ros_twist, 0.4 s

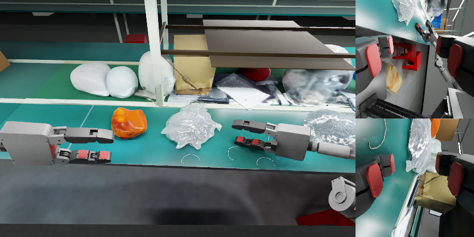R 678 -296 72, 47 83 -30, 9 29 95, 105. L 494 261 208, 19 -93 -33, 1 -33 94, 106. Base. Head 0 46. Camera 137 1 741, 69 0 -72, 1 -100 0

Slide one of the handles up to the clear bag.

right_twist: {linear: {x: -0.013, y: -0.001, z: -0.001}, angular: {x: -0.02, y: -0.05, z: -0.04}}
right_gripper: {position: 0.106}
left_twist: {linear: {x: 0.000, y: 0.000, z: 0.000}, angular: {x: 0.00, y: 0.00, z: 0.00}}
left_gripper: {position: 0.106}
cmd_vel: {linear: {x: 0.000, y: 0.000}, angular: {z: 0.000}}
head: {pan: 0.00, tilt: 0.00}
